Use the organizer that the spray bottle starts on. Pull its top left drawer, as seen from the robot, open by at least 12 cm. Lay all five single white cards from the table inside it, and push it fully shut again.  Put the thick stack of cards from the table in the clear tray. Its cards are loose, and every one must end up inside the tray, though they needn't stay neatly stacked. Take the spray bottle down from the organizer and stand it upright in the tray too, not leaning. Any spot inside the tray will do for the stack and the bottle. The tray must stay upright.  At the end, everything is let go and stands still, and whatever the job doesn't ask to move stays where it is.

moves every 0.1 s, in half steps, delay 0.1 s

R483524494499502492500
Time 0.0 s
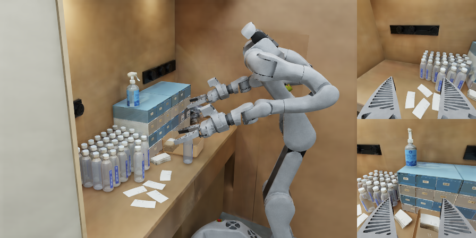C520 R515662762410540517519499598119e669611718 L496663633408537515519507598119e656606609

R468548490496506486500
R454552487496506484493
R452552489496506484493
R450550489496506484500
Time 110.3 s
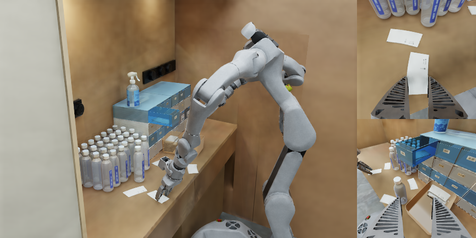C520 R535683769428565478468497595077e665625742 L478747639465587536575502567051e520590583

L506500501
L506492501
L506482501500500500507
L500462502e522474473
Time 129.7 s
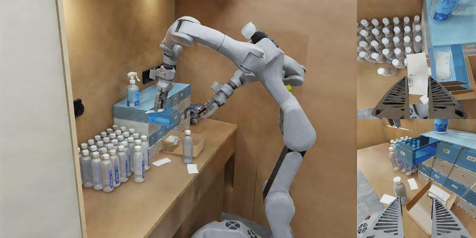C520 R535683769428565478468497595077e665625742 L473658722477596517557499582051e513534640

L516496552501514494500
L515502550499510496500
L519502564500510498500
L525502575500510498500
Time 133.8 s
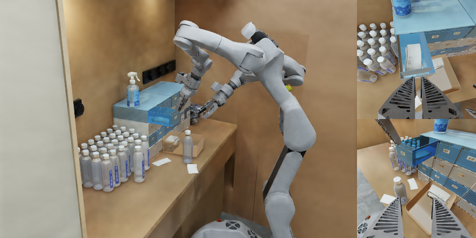C520 R535683769428565478468497595077e665625742 L499666737460585535564498577015e512539646

L505558505
L499568508
L475542520e507512533
L450516532e511496523
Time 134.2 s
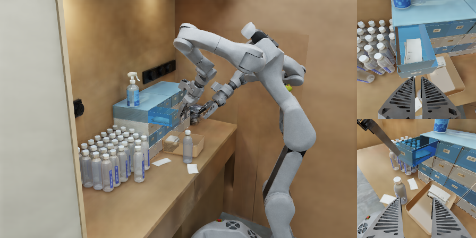C520 R535683769428565478468497595077e665625742 L500676737458583536564498577015e512542652

L453498527
L451498525
L442502529
L453502523
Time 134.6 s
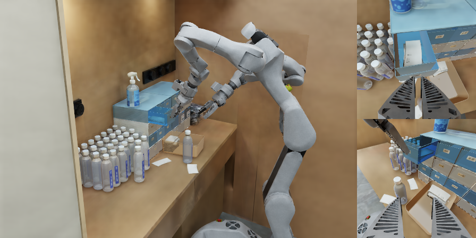C520 R535683769428565478468497595077e665625742 L490677743458583537564498577015e513542654

L457504520
L445506526
L457504520
L460504520e490522501
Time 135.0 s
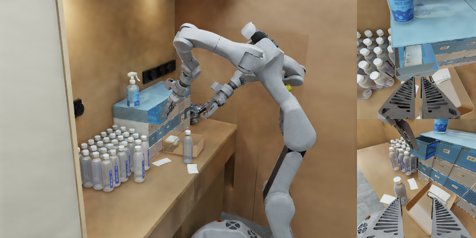C520 R535683769428565478468497595077e665625742 L479676747458583537564498577015e513544656

L459506522e490526501
L455506521
L474504514
L482502515
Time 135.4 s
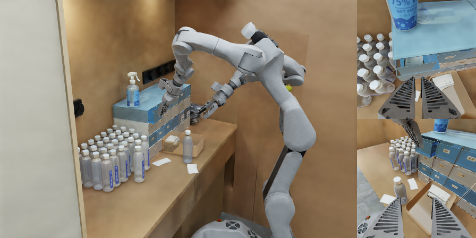C520 R535683769428565478468497595077e665625742 L471677751458583536563498577015e512547657

L480502515
L480502515
L484502512e494516499
L488502512e492516497
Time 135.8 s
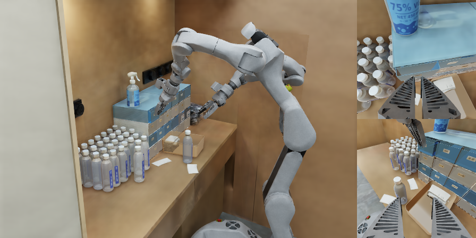C520 R535683769428565478468497595077e665625742 L467676753458583537564498577015e512548658

L489506506
L488504504
L491502505
L491502507
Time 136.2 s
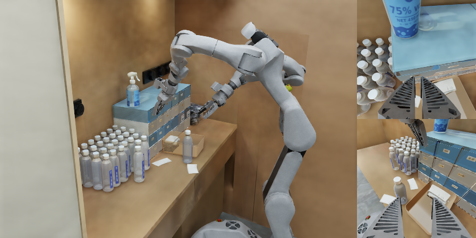C520 R535683769428565478468497595077e665625742 L465677754458583537564498577015e511550658

L491502509
L495502507
L501502504
L503502504
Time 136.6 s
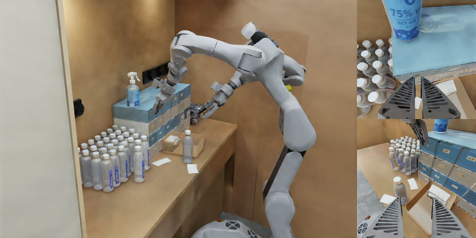C520 R535683769428565478468497595077e665625742 L463677754458583536563498577015e511551658

L501502504
L501502504
L503502504
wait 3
L498502502
L496500503
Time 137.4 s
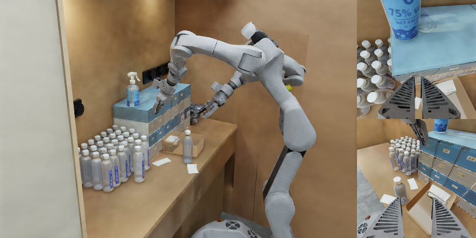C520 R535683769428565478468497595077e665625742 L463677755458583537564498577015e511551659

L494500501
L494500501
L492500501
L500500500
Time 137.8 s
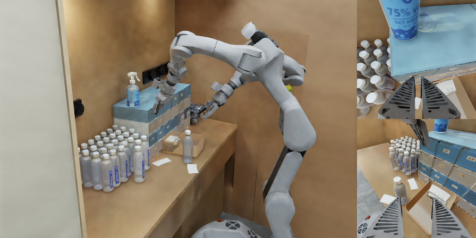C520 R535683769428565478468497595077e665625742 L463677755459583537564498577015e511551659

hold
hold
L495500497
L495500497
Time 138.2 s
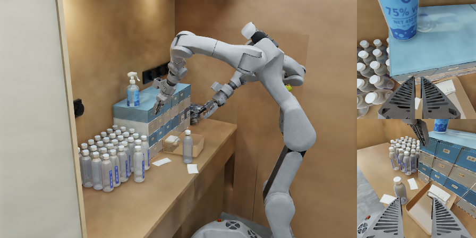C520 R535683769428565478468497595077e665625742 L463677756459583537564498577015e511551658

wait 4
L513502478500502500500
L528504456
L537516450498510500513
L538530456498516500513
L545538459498520498508e482512460
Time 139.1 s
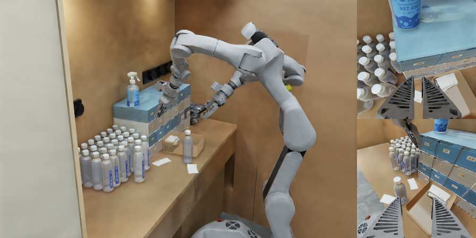C520 R535683769428565478468497595077e665625742 L469681747460583538568499574023e509550653

L529522478500512498500e488512471
L533530475499510496512
L540540470500516498512
L549548463498518498508
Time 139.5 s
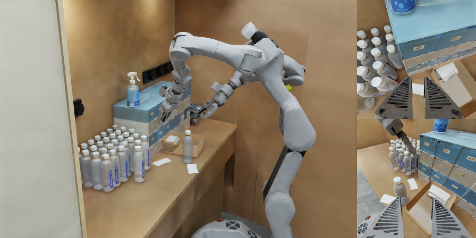C520 R535683769428565478468497595077e665625742 L475687741464584541575500566033e507552648

L533528479500512498500
R485510494500498498500 L534528481500512498512e491516479
R470520490501496496500 L538538472500516498512
R462524491503496495500 L551550458497518496507
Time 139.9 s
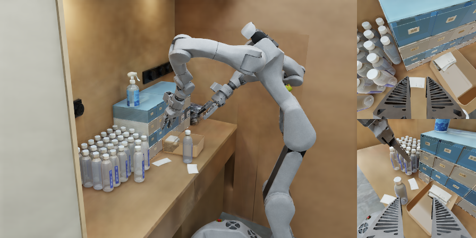C520 R533685768429566477467498594077e664626744 L481693736468584544581501558044e505554644

R475514496 L535530477500512498500
R465520493503494495500 L534526481500510498513
R450534487505492493500 L538536472500514498513
R435538485507492493500 L547546463498518498508
